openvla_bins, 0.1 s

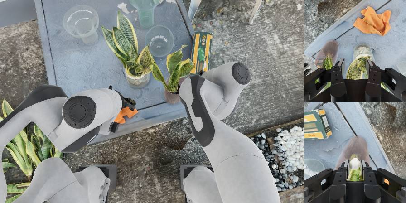R 175 -60 915, -26 7 96, -29 95 -14, 21. L -109 -10 754, 13 -10 99, -94 -31 10, 42. Camera 1406, -2 -26 -96

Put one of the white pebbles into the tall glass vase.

126 127 129 128 128 128 0 128 128 128 128 128 128 126
